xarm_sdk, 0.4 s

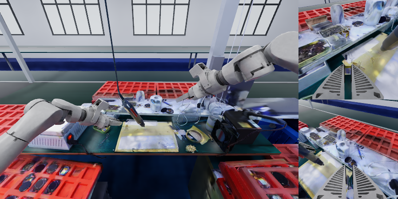R 589 -138 216, 58 40 -71, 57 -82 0, 19. L 608 208 44, 57 -47 -67, -65 -76 -3, 19. Base. Camera 42 23 539, 86 0 -51, 0 -100 0
right.set_servo_cartesian([589.1, -138.1, 216.4, 179.9, -44.9, 34.8])
right.set_gripper_position(134)
left.set_servo_cartesian([607.7, 208.0, 43.9, -177.4, -47.8, -42.9])
left.set_gripper_position(137)
base.move(0.0, 0.0, 0.0)

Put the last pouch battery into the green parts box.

right.set_servo_cartesian([589.2, -138.2, 216.5, 179.9, -44.9, 34.8])
right.set_gripper_position(143)
left.set_servo_cartesian([606.9, 206.5, 45.9, -177.6, -48.0, -42.9])
left.set_gripper_position(102)
